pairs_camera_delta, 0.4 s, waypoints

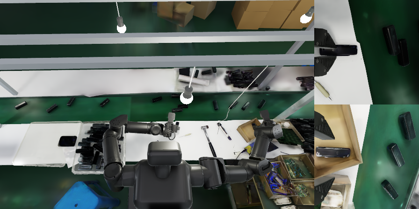R 823 170 1358, 23 8 97, 95 -25 -20, 76. L 154 190 1392, 29 11 95, 94 16 -30, 16. Camera 1341, 0 -52 -85

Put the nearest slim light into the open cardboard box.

R: position x=+0 y=+0 z=+0 grip=-1 | L: position x=+2 y=+19 z=+28 rotation rx=-0.4 ry=-1.3 rz=-1.7 grip=+35
